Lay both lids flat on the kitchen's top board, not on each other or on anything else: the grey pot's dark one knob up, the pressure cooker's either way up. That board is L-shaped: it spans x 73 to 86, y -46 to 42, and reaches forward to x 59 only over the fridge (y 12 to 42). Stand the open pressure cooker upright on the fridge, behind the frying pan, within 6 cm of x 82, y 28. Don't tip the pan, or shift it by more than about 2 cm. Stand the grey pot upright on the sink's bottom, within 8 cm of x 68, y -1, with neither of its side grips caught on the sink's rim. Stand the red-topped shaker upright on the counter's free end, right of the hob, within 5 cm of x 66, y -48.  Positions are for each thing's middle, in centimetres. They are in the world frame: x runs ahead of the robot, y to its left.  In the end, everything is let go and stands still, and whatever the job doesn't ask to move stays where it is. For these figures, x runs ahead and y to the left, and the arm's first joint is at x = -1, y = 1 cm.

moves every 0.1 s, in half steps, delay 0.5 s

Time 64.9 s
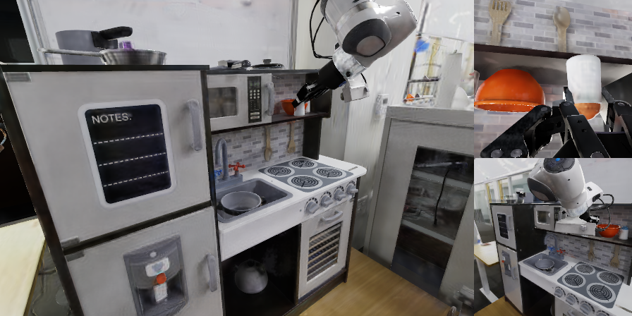C518 R552523449447559561425501434031e578432310

R616624607504522501490
R608634610504522501490
R602642610504520501490
R583642599504516501490
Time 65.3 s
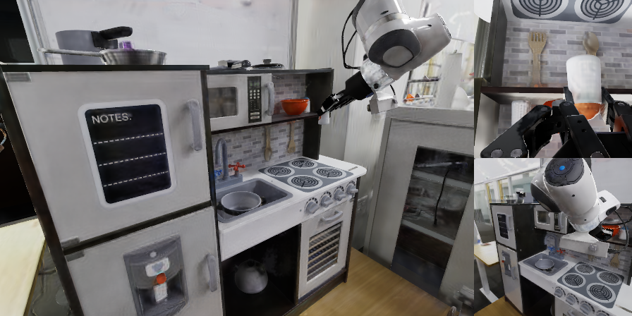C518 R573533450452559565419499441031e582434313

R566640590504514501490
R540618571504510501490
R521596556506508500490
R509576546507506502490
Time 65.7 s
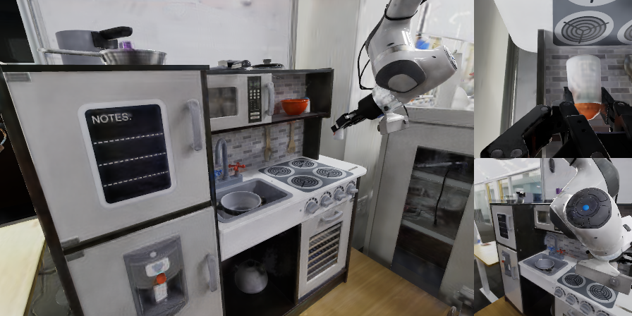C518 R590549459458559569414499449031e585445326

R506562538507504502490
R506542532505504503490
R508528529505504503490
R507516527505504503490
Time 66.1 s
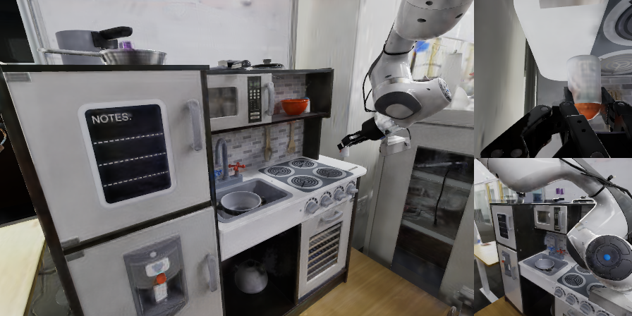C518 R600568467463560571411499454031e587460336

R506510525505506503490
R506510523505506503490
R507512521505506503490
R508514516
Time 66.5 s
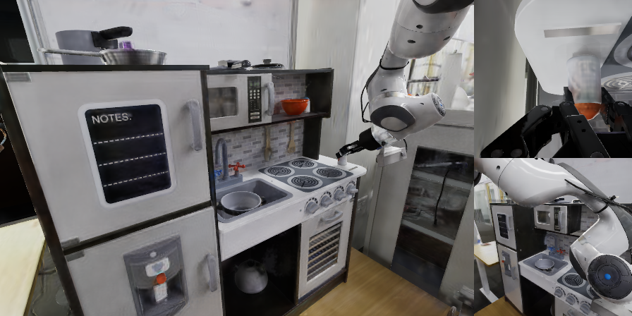C518 R600576469463560571411500454031e587466339

R508514510
R504508507
R501502504
hold
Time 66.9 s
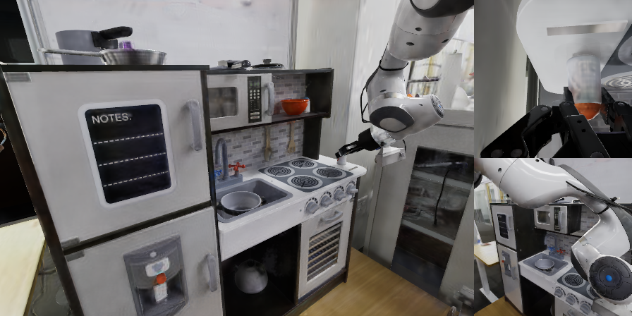C518 R600576470463559572411500454031e587468340

hold
R499500496
R499500496
R499500496
